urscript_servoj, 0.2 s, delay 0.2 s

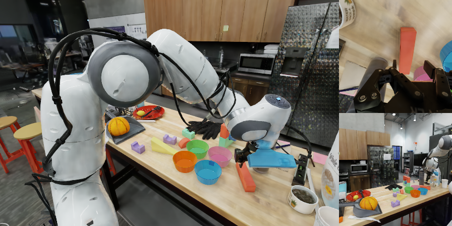R joints -23 10 -17 -122 24 138 -80, 481 -348 95, 24 9 -97, -38 92 -1, 63. Camera -128 -323 611, 78 44 -44, 47 -88 -4
servoj([-0.4062, 0.1727, -0.2908, -2.1353, 0.4276, 2.4049, -1.3934])
rq_move(72)

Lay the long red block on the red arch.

servoj([-0.4119, 0.1877, -0.2925, -2.1289, 0.4422, 2.3992, -1.4119])
